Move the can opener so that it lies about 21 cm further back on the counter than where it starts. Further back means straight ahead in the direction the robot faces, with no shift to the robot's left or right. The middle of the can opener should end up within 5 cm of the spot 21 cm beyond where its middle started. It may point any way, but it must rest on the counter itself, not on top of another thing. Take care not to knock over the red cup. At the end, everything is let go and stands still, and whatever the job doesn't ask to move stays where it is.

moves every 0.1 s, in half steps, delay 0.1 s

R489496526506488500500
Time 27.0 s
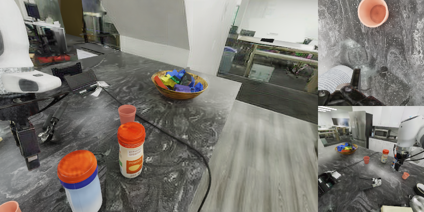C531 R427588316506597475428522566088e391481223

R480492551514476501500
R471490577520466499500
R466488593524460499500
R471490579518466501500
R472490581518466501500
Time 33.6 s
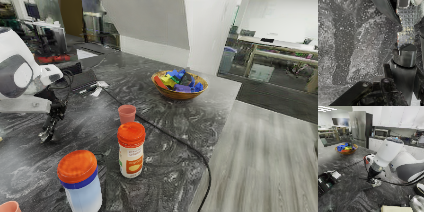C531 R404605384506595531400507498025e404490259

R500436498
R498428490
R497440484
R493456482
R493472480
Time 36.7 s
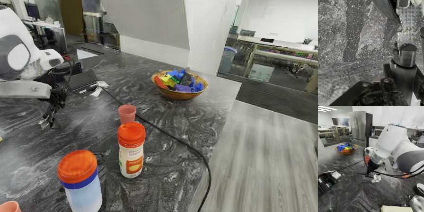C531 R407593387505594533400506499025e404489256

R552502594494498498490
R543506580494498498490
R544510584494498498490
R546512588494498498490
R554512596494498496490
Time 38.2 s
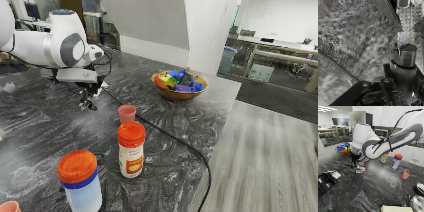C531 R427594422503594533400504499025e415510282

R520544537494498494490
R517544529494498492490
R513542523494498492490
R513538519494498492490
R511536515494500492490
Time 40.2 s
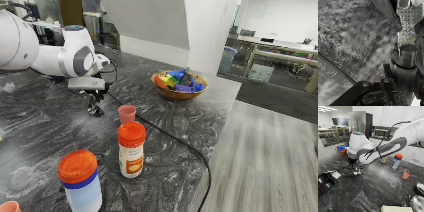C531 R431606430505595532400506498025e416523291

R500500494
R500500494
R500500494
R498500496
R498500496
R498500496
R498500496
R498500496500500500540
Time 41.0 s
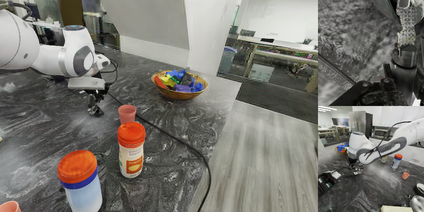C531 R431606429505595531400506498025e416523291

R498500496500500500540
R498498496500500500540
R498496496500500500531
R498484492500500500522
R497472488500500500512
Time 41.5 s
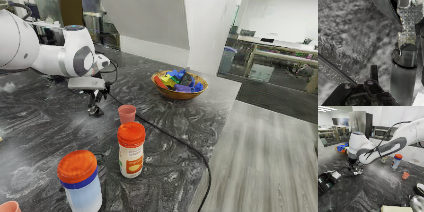C531 R431606429505595531400506498058e416522291

R497450480
R493434472
R492414462
R488402453
R488408451
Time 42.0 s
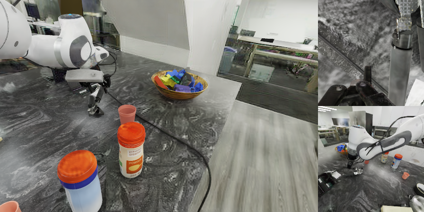C531 R432595428507595532400508498066e415518288

R488420451
R488452461
R487482471498498506500
R489502479498498506500
R489510485500498508500
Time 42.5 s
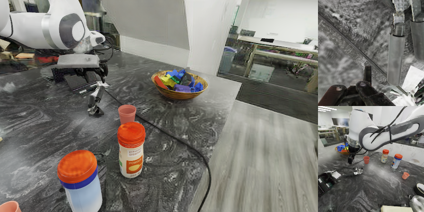C531 R431582423508595531400509498066e414510283

R491510488500498508500
R490506490500500506500
R492502494
R494498496
R494496500
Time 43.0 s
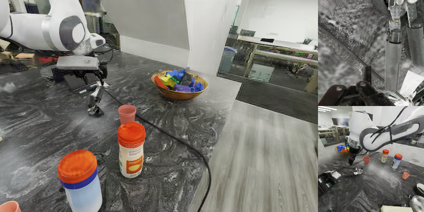C531 R430584422506595530400507499066e414510282

hold
hold
R502500504
R502502504
R502502502
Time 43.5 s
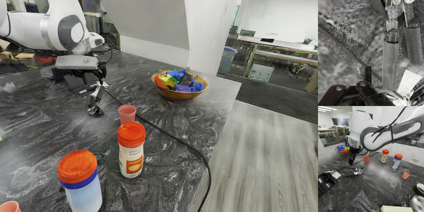C531 R430583421506595530400507498066e414509282

hold
hold
hold
hold
hold
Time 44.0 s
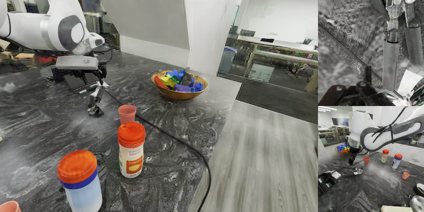C531 R430583421506595530400507498066e414509282

hold
hold
hold
hold
hold
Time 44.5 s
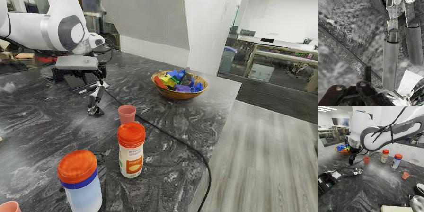C531 R430583421506595530400507498066e414509282

hold
hold
hold
hold
hold
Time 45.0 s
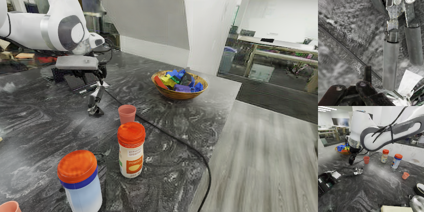C531 R430583421506595530400507498066e414509282

done
